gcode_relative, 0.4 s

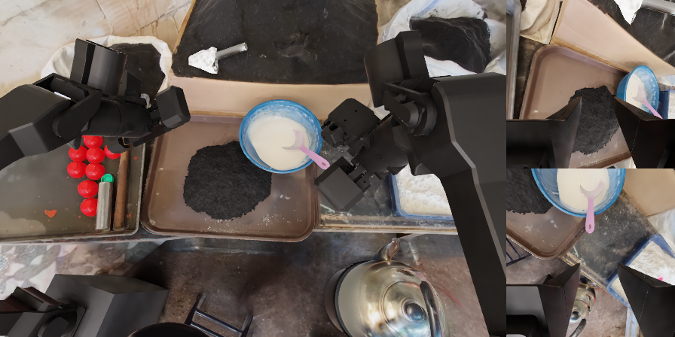R 403 -148 195, 22 1 -98, 82 -54 18, 44. L 410 215 141, 51 -29 -81, 35 -79 50, 40. Camera 176 -31 628, 36 11 -92, 29 -96 0

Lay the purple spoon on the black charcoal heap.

T1 G91 G1 X15.8 Y37.6 Z-27.0 A0.1 B0.2 C0.2 S38.9
T2 G91 G1 X-9.8 Y38.1 Z14.8 A0.0 B0.1 C0.1 S40.7
